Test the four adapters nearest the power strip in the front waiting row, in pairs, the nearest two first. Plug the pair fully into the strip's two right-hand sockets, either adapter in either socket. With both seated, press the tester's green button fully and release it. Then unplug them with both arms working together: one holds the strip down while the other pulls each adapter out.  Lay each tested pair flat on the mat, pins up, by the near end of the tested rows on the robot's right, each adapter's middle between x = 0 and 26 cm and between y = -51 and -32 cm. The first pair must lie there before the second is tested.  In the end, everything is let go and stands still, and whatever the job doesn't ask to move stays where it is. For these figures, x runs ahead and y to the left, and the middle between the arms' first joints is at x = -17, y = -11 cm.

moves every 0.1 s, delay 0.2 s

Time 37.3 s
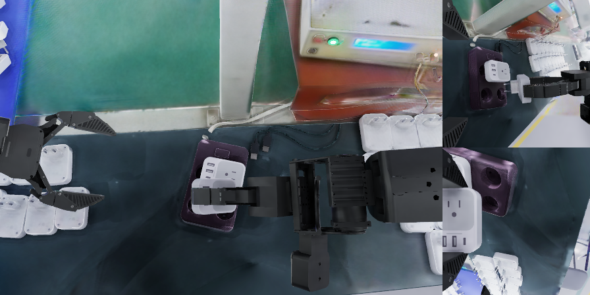C571 R496663283434574516425436484082e621598254 L459656293585553499485522404102e373592227

R501506496495504489490 L498499500509514508500
R500505498495505489490 L498499502509515509500
R499504498495505490490 L497501502509515510500
R499504499496504490490 L498500501508515510500
R499504500496504490490 L498500502508515509500
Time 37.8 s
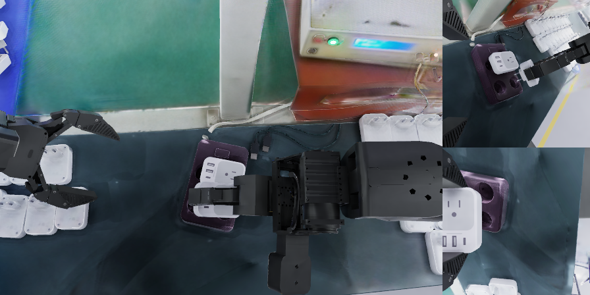C571 R498667282455588513411455498082e614599262 L457657292575566494459539418102e374590231

R499503501496505490490 L498500502508515509500
R499503501495505490490 L498500502508515510500
R499502501495504490490 L498500501509516510500
R499502502496505489490 L498500501509516509500
R499502502496505489490 L497500501508515509500
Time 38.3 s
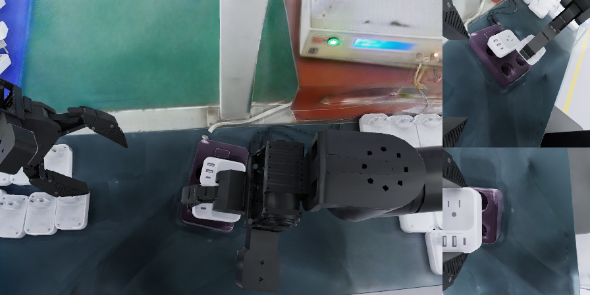C571 R499670281472596509405471508082e605600270 L456657292560579486434539436102e377588239

R498502501495504490490 L497500502508515510500
R499502501495505489490 L498500501508515510500
R499502502496505489490 L499499500508515509500
R498501501498502494490 L500499500505509505500
R499501501 L500499501505508505500
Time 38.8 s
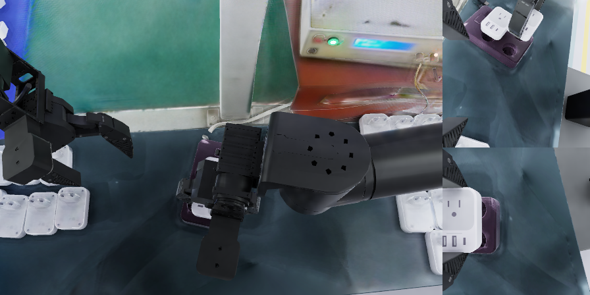C571 R499671281495600501402495519082e592600277 L455658292538591484411531466102e382584247

R501502501499501498490e496489505 L497501501506511508500
R501502501e495486505 L500499500505510506500
R501501504 L499500500505510506500
R501502502 L498501500506512508500
R500502501 L500500500505510506500
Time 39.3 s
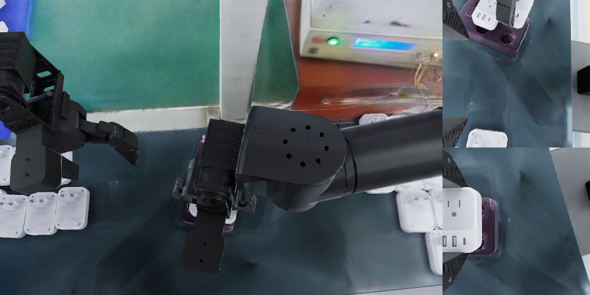C571 R499672281500600499402500521082e587597280 L454658292525596487404523485102e384582251

R500502501 L499499500505510506500
R500502501e499491502 L497500501506512508500
R500502501e499490503 L500500500505510506500
R501501503 L499500500505510506500
R500502501 L498500501506512507500
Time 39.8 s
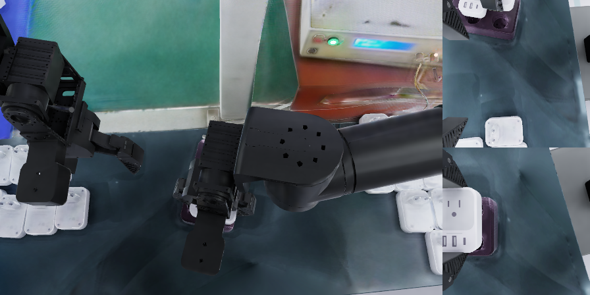C571 R499673280500600499402500521082e587596280 L453659292511599492401512504102e387580255

R500502501 L499500500505510506500
L499500500503506504500
L499500500502503502500
hold
hold
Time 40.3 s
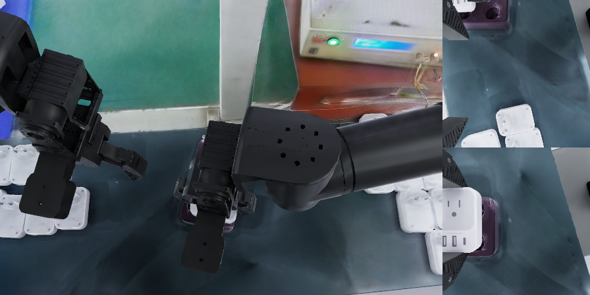C571 R499674281500600499402500521082e586594281 L453659292501600499402501521102e390578257

hold
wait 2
R500505500
R500509500
R501511499
R500509499
